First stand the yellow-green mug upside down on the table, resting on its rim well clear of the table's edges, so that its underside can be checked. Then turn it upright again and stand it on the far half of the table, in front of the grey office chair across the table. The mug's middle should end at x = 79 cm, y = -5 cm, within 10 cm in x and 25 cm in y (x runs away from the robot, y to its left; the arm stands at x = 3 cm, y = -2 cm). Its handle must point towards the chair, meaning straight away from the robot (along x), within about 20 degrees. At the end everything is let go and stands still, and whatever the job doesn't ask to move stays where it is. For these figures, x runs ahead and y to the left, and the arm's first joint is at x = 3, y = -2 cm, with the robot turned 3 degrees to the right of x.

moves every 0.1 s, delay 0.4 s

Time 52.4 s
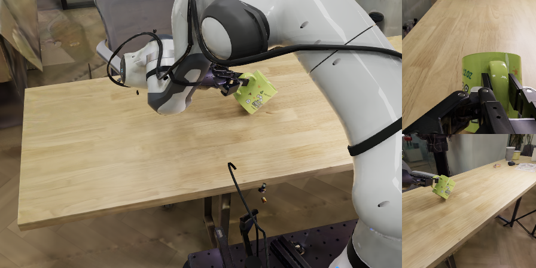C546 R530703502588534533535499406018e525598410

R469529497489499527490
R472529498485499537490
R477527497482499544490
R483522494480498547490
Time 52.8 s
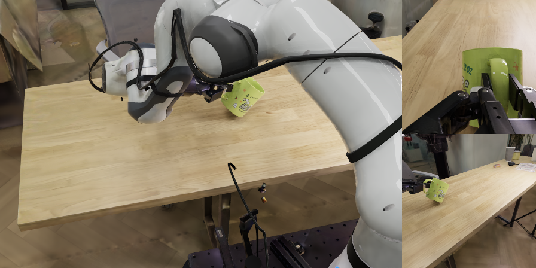C546 R521705498588534534536500407019e522602409

R486519490480497548490
R486518486480497548490
R485518483481497546490
R483519481482496545490
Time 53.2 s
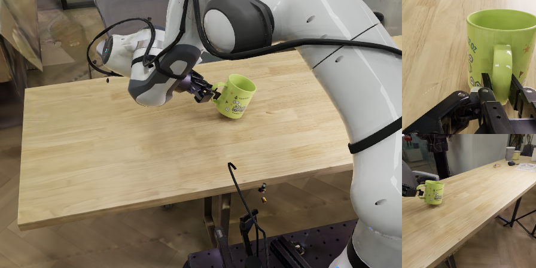C546 R512713499571566527535501406018e530594412

R482522481484496541490
R480526483486496537490
R481527486489496528490
R481529490492496521490
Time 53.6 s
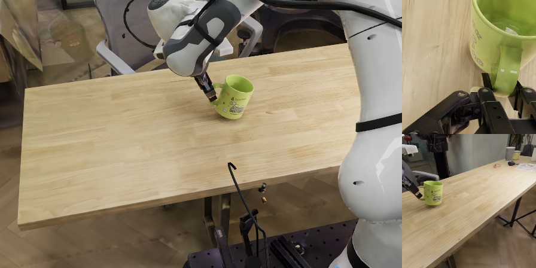C546 R509716499530595511534500406018e550582418

R482527493495496513490
R484523496497496508490
R487515498499497505490
R489508500499497504490
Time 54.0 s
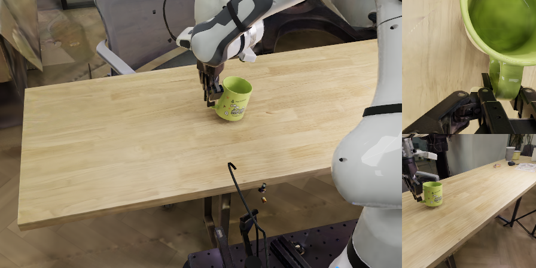C546 R507719495496600498534499406018e567581423

R490501502499497503490
R490495502499497503490e498501500
R494488508500501503490
R498480515500506502490
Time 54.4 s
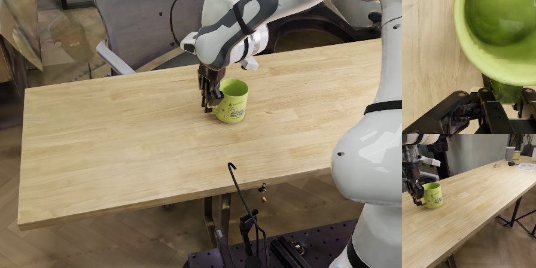C546 R505722493490599495534499406018e570584425

R506479529501518501490
R512480542501529500490
R518485552501538499490
R520490557501543498490
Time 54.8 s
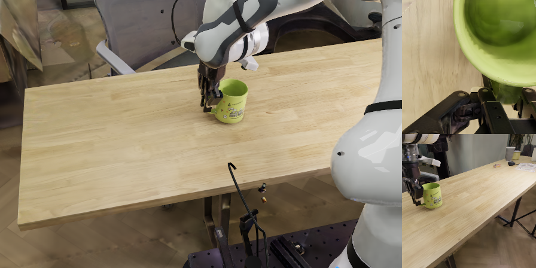C546 R504721493487599494532498405018e570584425

R520495559501546498490
R516498560501547498490
R513501561501547498490
R512504563501547499490
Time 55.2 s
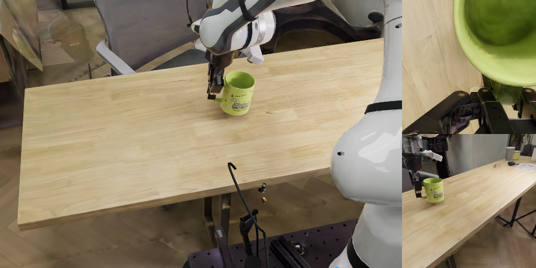C546 R510716503485599498502498400018e571583424

R512508562501546499490
R513510562500546498490
R512511557500542498490
R509512553500539498490
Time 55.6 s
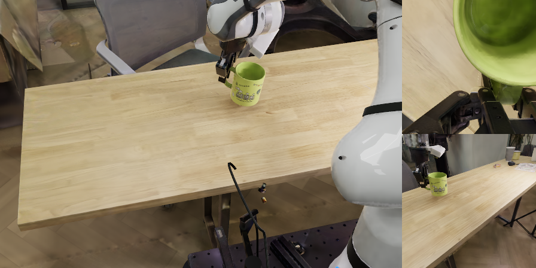C546 R518713518486599505453498412018e569585425

R505514544500532498490
R502516538500526498490
R499519530500517498490
R497521524500511498490
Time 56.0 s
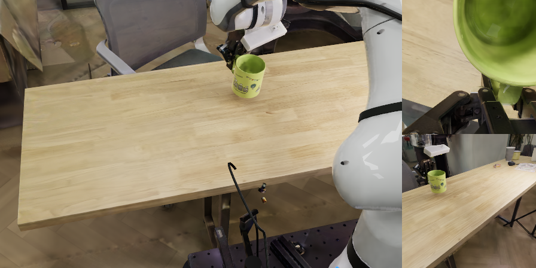C546 R525714533490599511417498444018e565592427

R495523517500505498490
R494524513499502498490
R493521509
R493518507
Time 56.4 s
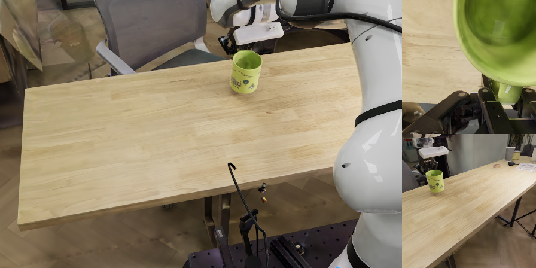C546 R529716542493599513405498468018e562601430

R493513506500498497490
R493509504500498497490
R493508503500498497490
R494508503500498497490
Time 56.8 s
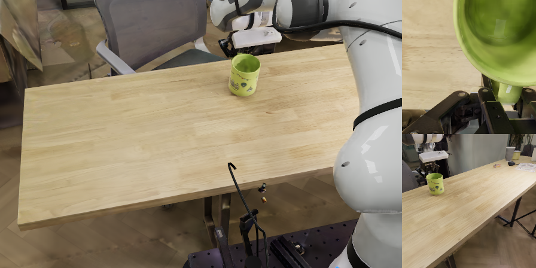C546 R529721545494599513404497473018e561607431

R494508503500498497490
R494508503500498497490
R495508503
R496507503
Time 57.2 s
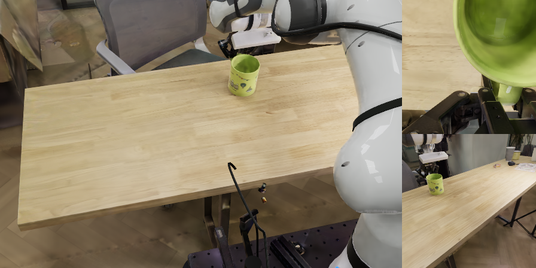C546 R529721545494599513404498473018e561609431

R497505503
R500502502
R502499502
R502497501
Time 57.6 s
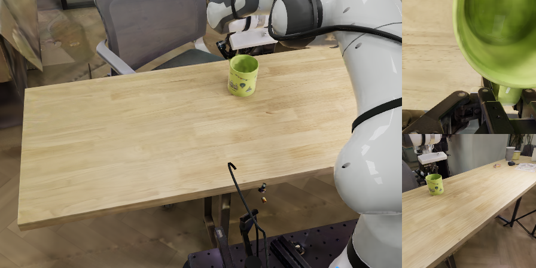C546 R528723546496599513404499471018e560611431

R502497501
R502497500
R502497500
R502497500
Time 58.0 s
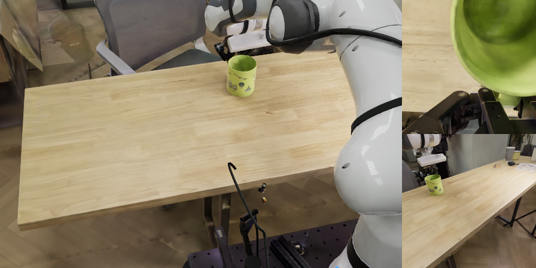C546 R527724546496599513404500471018e559613431

R502497500
R502497500
R502497500
R501497500
R501497500
R500498499
R499498499
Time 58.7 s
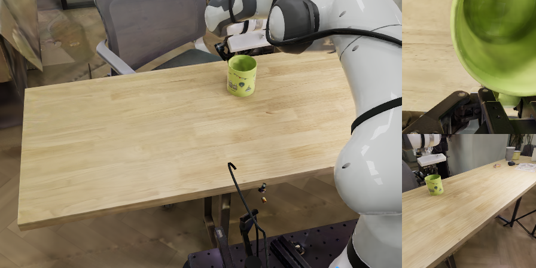C546 R527724546496599513404500471018e559613431

R499498499
R499498499
R499498499499500501523
R499498499499500501523
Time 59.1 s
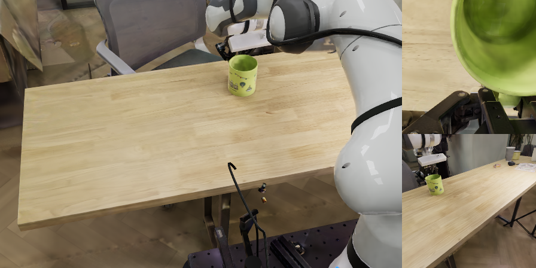C546 R528724546497599513404501471018e559613431

R499493498499500501523
R499489497499500501514
R500477494499500500505
R501465490
R504449481
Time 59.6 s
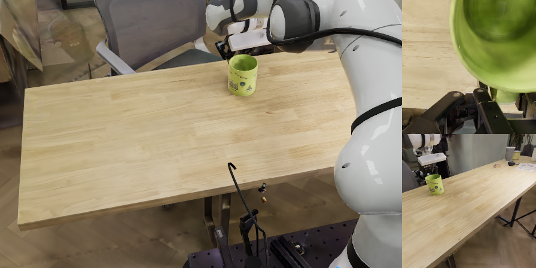C546 R528723547496599514404500471030e559612431

R506437473
R508438466497500500500
R510443460496500500500
R510461462496501500500
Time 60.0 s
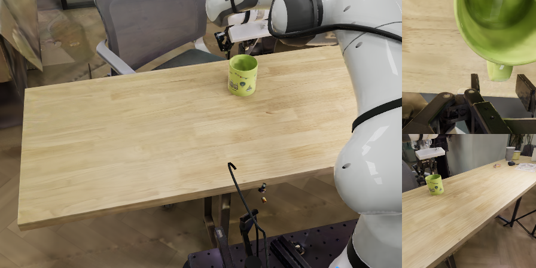C546 R527715548496599515404500471040e560607430

R509477466497501500500
R506493474
R503503482
R501507489
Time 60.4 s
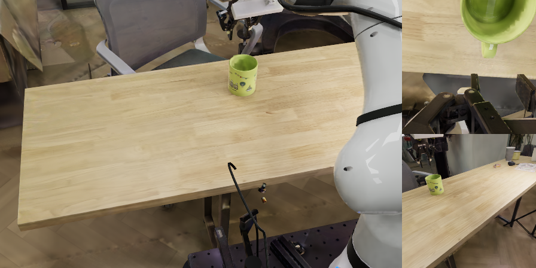C546 R528695544496599515404500471040e561590426

R500508494
R500507498
R500506499
R500505500
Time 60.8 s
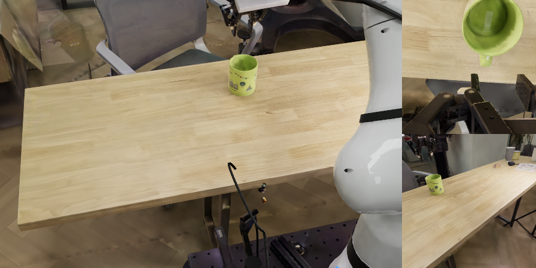C546 R530689538497599513404501471040e563581422

R499503501
hold
hold
hold
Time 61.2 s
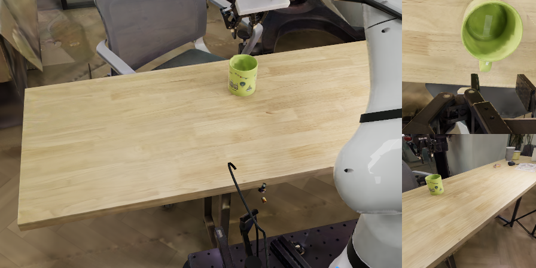C546 R531691536496599513404500471040e563580421

hold
hold
hold
hold
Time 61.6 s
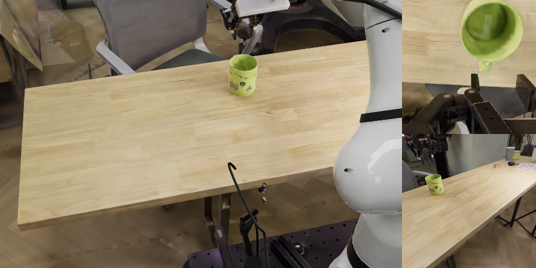C546 R530691536496599513404500472040e563580421

hold
hold
hold
hold
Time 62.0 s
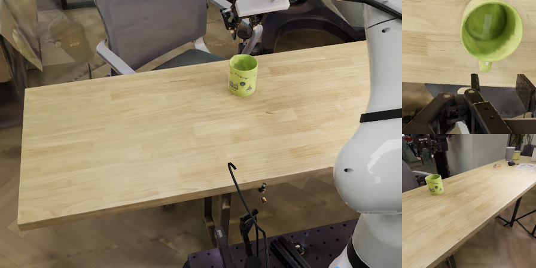C546 R530691537496599513404500472040e563580421

hold
hold
hold
hold
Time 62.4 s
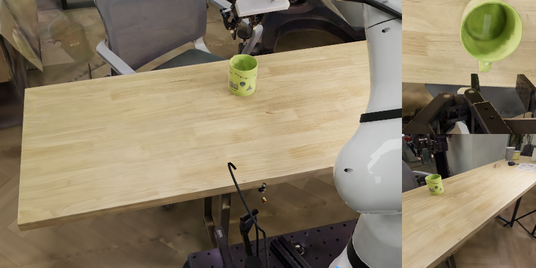C546 R530691536496599513404500472040e563580421

done
